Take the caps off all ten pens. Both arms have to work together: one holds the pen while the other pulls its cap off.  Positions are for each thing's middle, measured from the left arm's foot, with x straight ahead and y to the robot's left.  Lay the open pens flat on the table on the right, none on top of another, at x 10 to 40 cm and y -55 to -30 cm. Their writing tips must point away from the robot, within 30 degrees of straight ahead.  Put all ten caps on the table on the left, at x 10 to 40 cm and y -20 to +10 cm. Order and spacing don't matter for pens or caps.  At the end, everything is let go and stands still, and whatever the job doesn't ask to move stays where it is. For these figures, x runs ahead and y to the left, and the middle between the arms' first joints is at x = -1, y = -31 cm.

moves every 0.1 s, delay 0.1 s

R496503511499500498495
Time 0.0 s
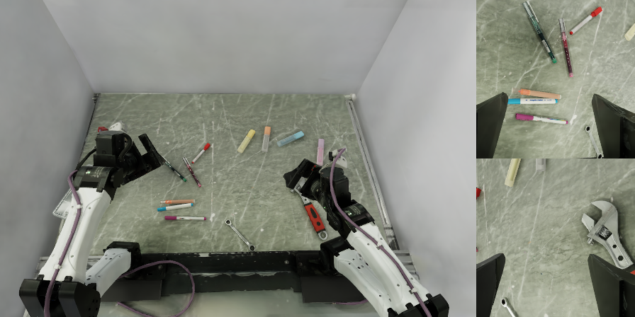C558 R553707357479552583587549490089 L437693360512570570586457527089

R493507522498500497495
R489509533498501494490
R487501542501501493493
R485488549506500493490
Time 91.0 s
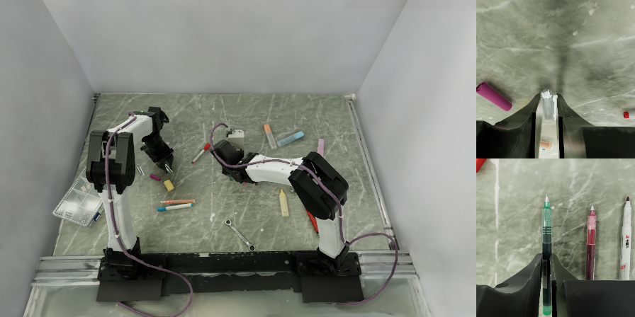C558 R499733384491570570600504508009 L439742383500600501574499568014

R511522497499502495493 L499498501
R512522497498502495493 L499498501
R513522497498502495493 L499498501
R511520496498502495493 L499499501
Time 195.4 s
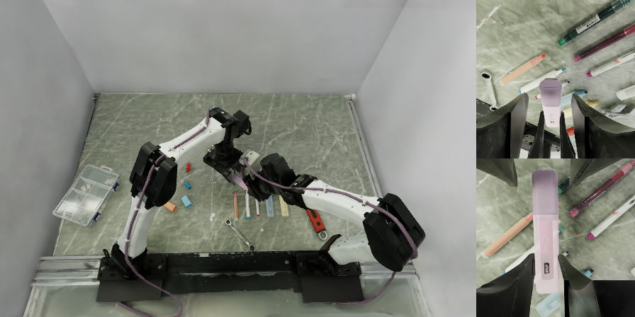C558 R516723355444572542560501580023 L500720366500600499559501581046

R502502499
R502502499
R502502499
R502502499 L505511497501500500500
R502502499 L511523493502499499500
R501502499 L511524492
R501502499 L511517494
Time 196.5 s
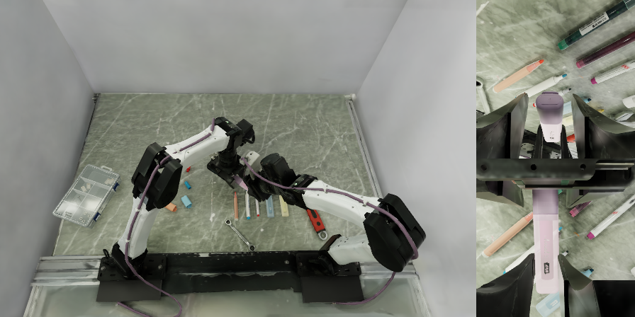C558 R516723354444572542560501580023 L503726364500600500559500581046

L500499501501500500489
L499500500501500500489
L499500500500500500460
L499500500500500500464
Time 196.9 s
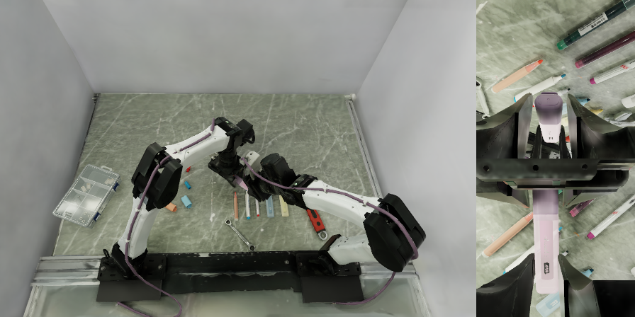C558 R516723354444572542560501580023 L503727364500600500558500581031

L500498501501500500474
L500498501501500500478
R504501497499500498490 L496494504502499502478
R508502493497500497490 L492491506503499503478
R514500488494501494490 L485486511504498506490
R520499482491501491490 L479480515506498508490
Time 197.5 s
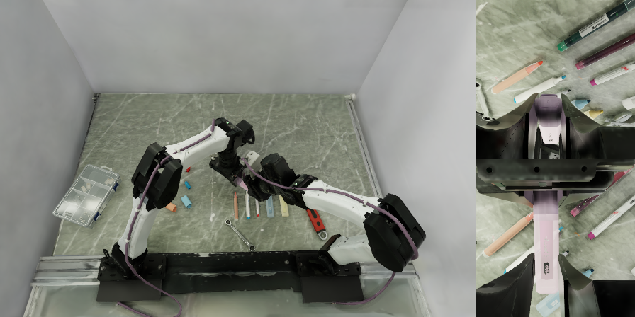C558 R516723354444572541560501580023 L503727363500600500558500581022

R525496476488501488490 L472475520507497511490
R531497471485501485490 L464475526509496513490
R532499470485501485490 L455481533509496513490
R533502469486501486490 L445489540509496513490
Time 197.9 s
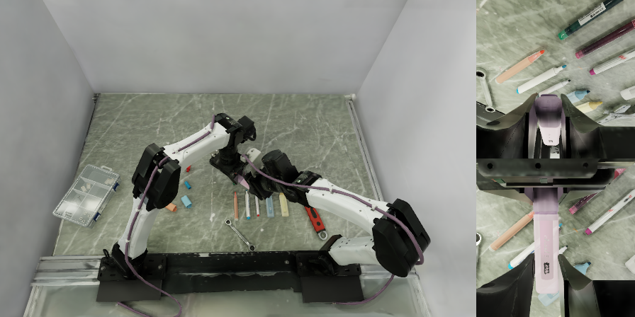C558 R517718353445573541560501580023 L503722364499600500558501581022

R532509482488504488490 L441495528508497511490
R521505507495507494490 L454496503505500506490
R514502527500514498490 L468497477502504502490
R509501537503519500490 L479494468502505498490
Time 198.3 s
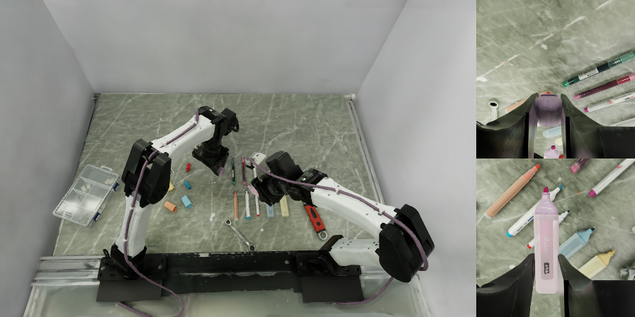C558 R526720348455583534563503577023 L486723370487599503552504586022

R504500542506522502490 L482494471503505495490
R501495547508526504490 L482497472503504495490
R500493551510528505490 L482500471502504494490
R501492553510529505490 L483501471501504494490
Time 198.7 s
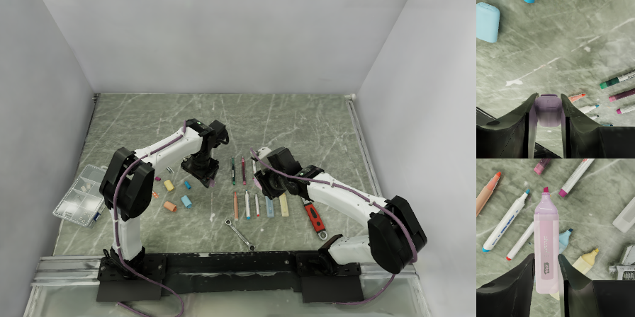C558 R530724354463584540574501567023 L479723360488599503554504584022

R501492554511530505490 L484502470500504493490
R502492554511530506490 L484501471500503493490
R503493553512530506490 L483502470500503493490
R504493553512530506490 L482502470499503494490
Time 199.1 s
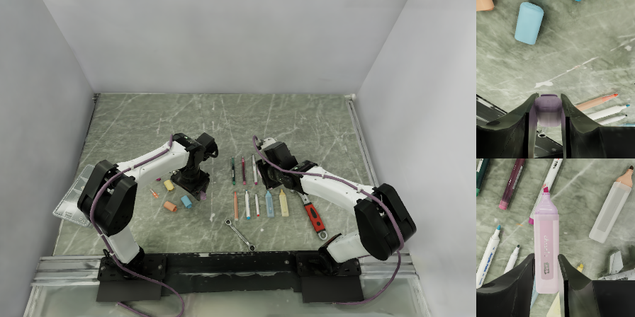C558 R531726367475581553589498545023 L471724347491600503556503583022

R503500548512531505490 L481503470499503494490
R502506543512531505490 L481503470499503494490
R501515533511526505490 L482511472498502494490
R500519524510521504490 L485516475498503494490
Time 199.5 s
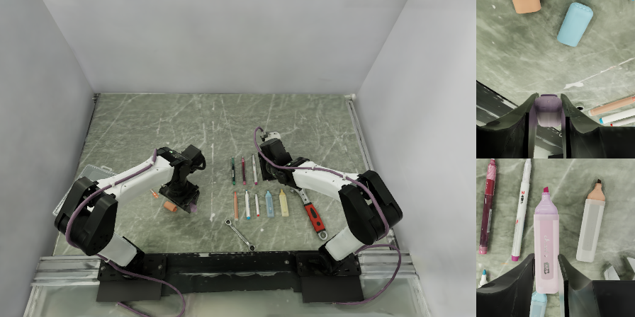C558 R533730376488577562598497521023 L464726337495600502557501582022

R499512518509515504490 L492514484498502495490
R500513511507510503490 L498518493499503496490
R499514507505507502490 L503518501500502496490
R499515506504505502490 L504521503500502496490
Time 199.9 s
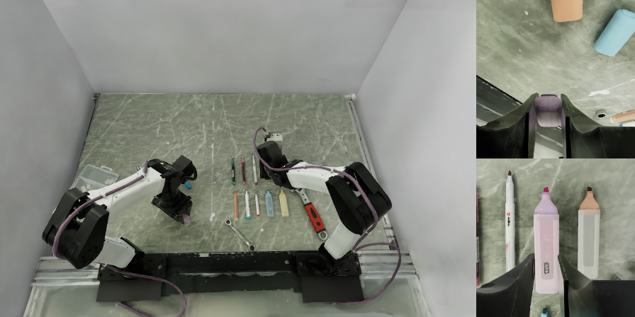C558 R533735380495574567600499509023 L460731331497600500557502582022

R499515504503504501490 L503520502499502497490
R499510503503503501490 L503518502499502497490
R499504504503503501490 L502516502499502498490
R499501504503503501490 L502514502
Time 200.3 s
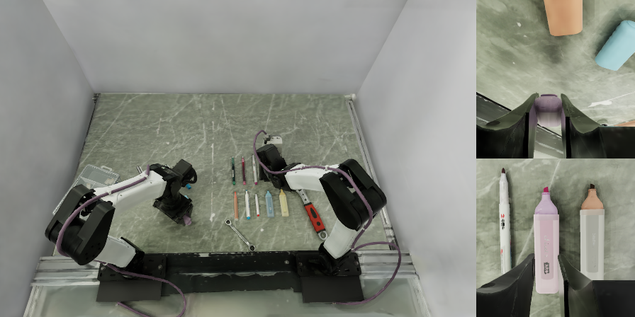C558 R533739381495573568600500507023 L461736331498600501557500582022

R499501503502503500490 L502513501
R500502502502503500490 L501513500
R500502502502503500490 L501513500
R500502502 L500511499
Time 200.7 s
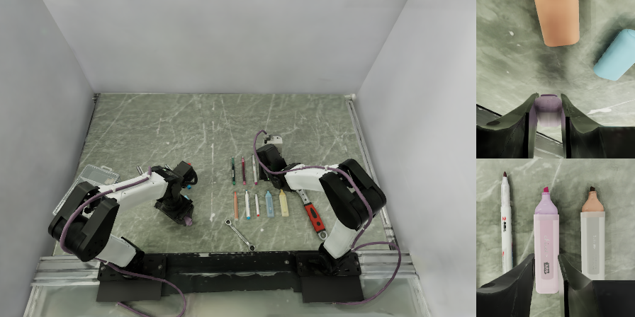C558 R533739381495572569600500507023 L461739332499600501558500582022

R500502501 L500508499
L500505499
L500504499
L500504498
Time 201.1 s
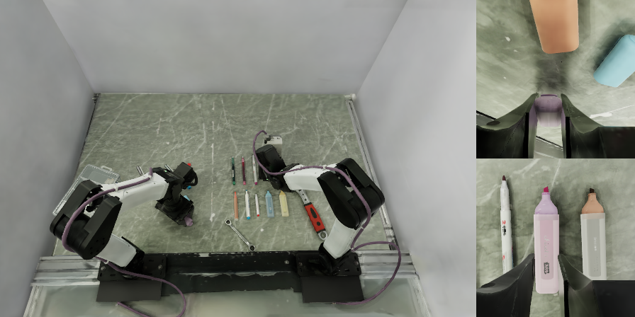C558 R533739382496571570600500505023 L461740332499600502558499582022

L500503498
L500502498
hold
hold
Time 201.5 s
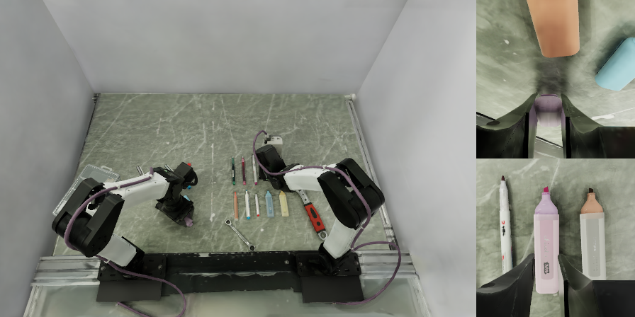C558 R533739382497571570600500504023 L461741332500600500559500581022

hold
R500500499499499500514 L499500500500499500521
R500500499499499500513 L499500500500499500521
R500479499499499499513 L500481500500499500520
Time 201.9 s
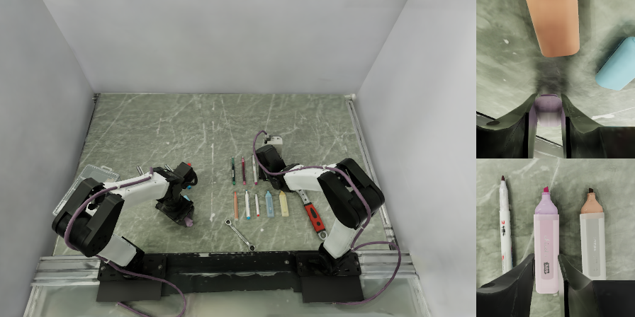C558 R533739382497571570600500504028 L461741331500600500559500581031

R500457499 L500461500
R500441500 L502446501
R497425505 L503436503
R507436499502499502511 L489449498501501500507
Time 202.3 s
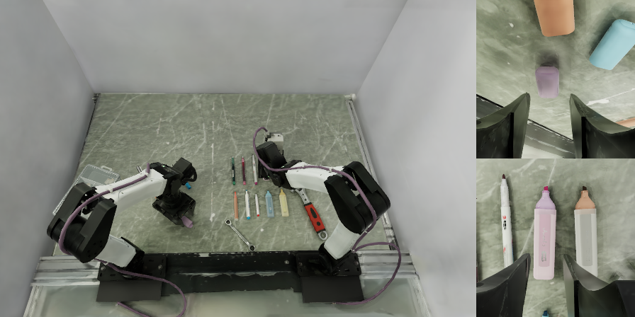C558 R533732381497572569600499504035 L462733333501600501559499581042

R521458487499499500511 L474465492498502502507
R534475478496499498519 L461475489497503502512
R540481475496499497512 L456476490498505502507
R543483473496499497519 L456475491499507501512
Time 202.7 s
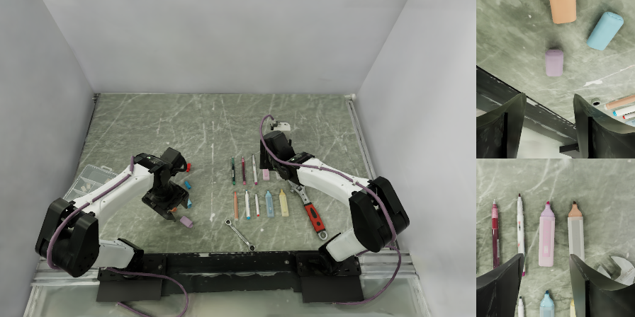C558 R536717380496570572600502504052 L455723333501600501557498582052

R542483473496498498512 L457474491499509501507
R541485473496497498519 L457475492499510501512
R541488473496496498512 L457474494500510501508
R541492471496496498519 L456476495501511500513
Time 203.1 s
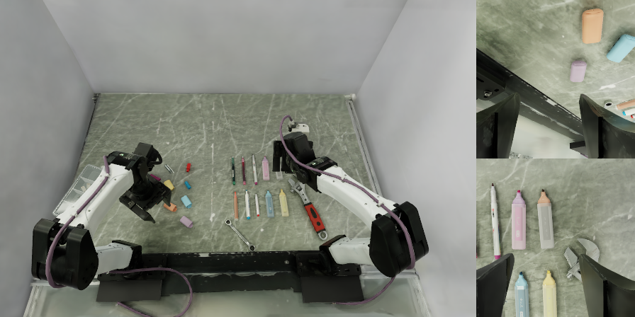C558 R549711375498570572600501502073 L441718331501600500558500581065

R540495470496496498512 L455478494501511500508
R539495470496495499508 L454481494502512501512
R538496471496495499500 L455483495502512501507
R532497474496494499500 L455483496502513501512
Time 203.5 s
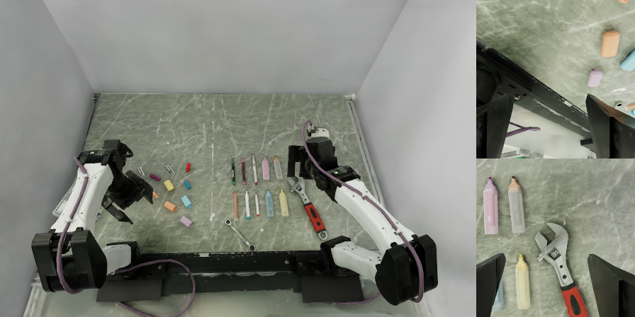C558 R562708368499570571600500501088 L427714330501600499561500579078

R525499476496494499500 L456484497502513501508
R513501481496493500500 L467487499502512501506
R505503486496494500500 L471489499501511501500
R500503491497494500500 L476490499501510502500
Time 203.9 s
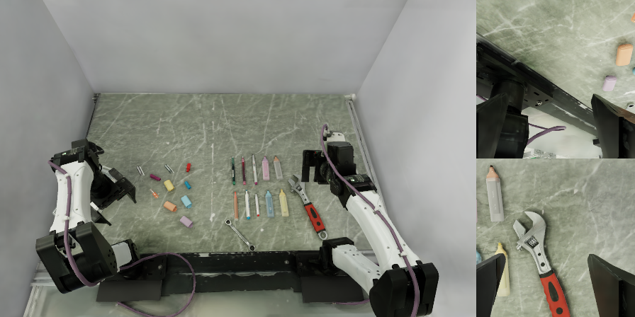C558 R571707364499571571600500501088 L415711329502600500565499576087

R498503493498495500500 L475489500501508502500
R499502494498497501500 L477490501502506502500
R499501495 L483491501501505502500
R500499496 L486492501501505502500
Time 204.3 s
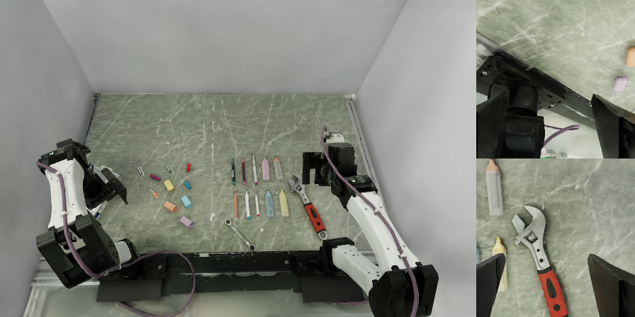C558 R571708362498572569600499504088 L409710328502600500569498573087

R500499498 L487491502501504502500
R500498499 L486491502501503502500
L486491502501502502500
L487492502501502502500
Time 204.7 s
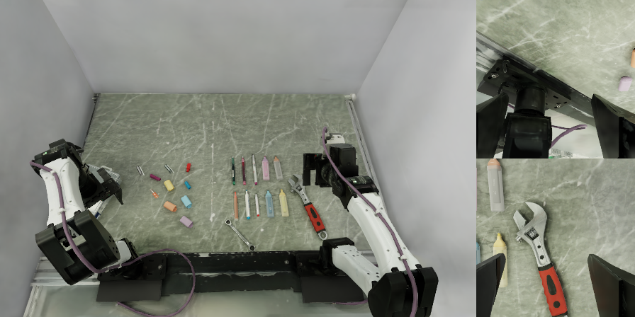C558 R570708361496573569600500506088 L406709328503600500570498571087

R500498501 L488492502501503502500
R500498501 L490492502501502502500
R500498501 L493492502501502502500
R500498501 L495493502501501502500
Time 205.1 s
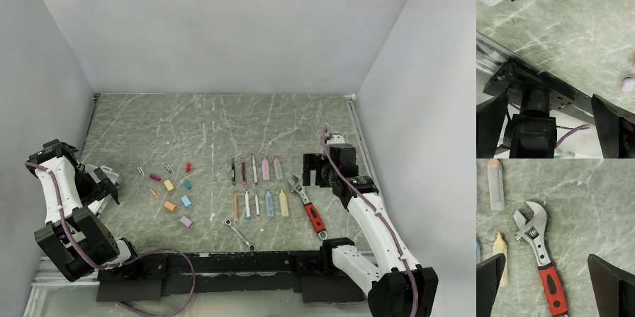C558 R570708361496573568600500506088 L403709328503600500571498570087

R500498501 L496493502
R500498501 L496493502
R500498501 L496493502
R500498501 L496494502
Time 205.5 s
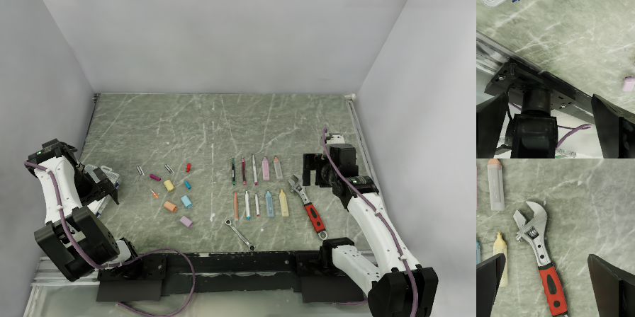C558 R570708361496573568600500506088 L403708328503600500572498570087

R500498501 L497496501
R500498501 L499498499
hold
hold
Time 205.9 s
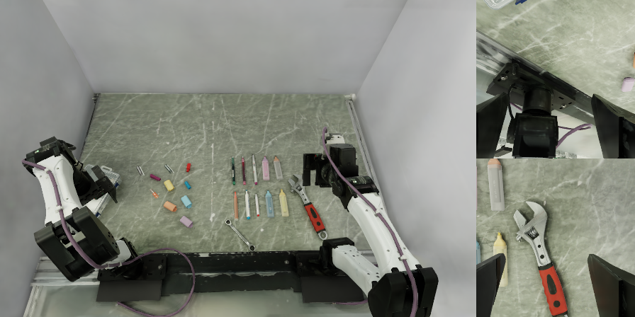C558 R570708361496573568600500506088 L402707328501600501572498570087

hold
hold
hold
hold
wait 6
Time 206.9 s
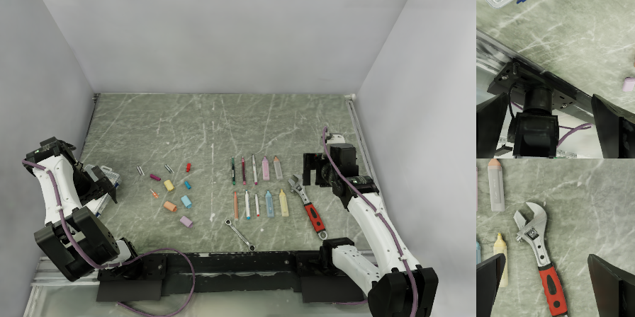C558 R570707361496573569600500506088 L402707328501600500572499570087

hold
hold
hold
hold
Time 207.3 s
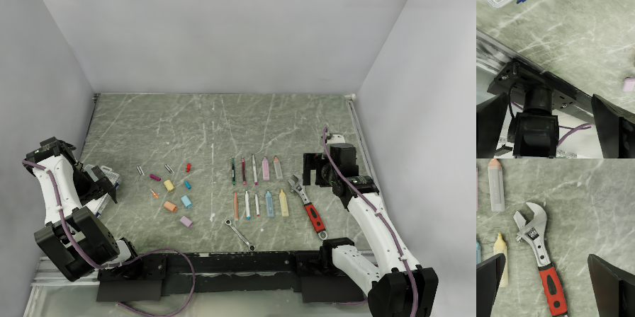C558 R570707361496573569600500506088 L402707328501600500572499570087

done
